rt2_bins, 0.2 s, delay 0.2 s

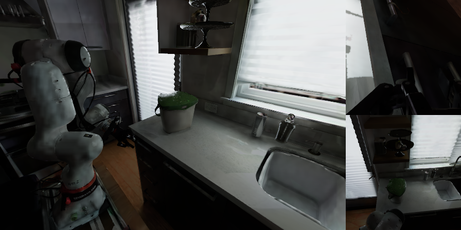R 314 113 -26, 41 -74 -52, -56 24 -79, 36. Camera 5 -587 541, 61 66 -44, 73 -68 -1

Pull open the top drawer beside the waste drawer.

0 127 140 125 126 122 141 154
